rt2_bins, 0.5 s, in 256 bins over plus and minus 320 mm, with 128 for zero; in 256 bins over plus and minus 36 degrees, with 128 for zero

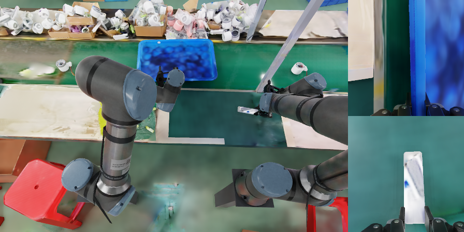R 374 -421 52, 7 41 -91, 98 -18 0, 28. L 583 7 40, 60 2 -80, 80 3 60, 17. Camera -137 -15 947, 47 2 -88, 3 -100 -1

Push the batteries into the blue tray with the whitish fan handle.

0 128 128 132 128 128 128 255 128 128 128 128 128 128 255
